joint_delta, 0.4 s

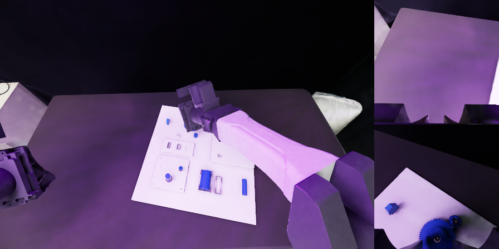R joints 20 130 99 -16 -1 0, 531 -55 35, 64 24 -73, 35 -94 0, 46. L joints 13 74 65 -40 3 3, 319 313 181, 65 9 -75, 14 -99 0, 24. Camera 210 -1 554, 52 -5 -85, -9 -100 0

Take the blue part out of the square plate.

R499510502521498500499 L500500500500500500501
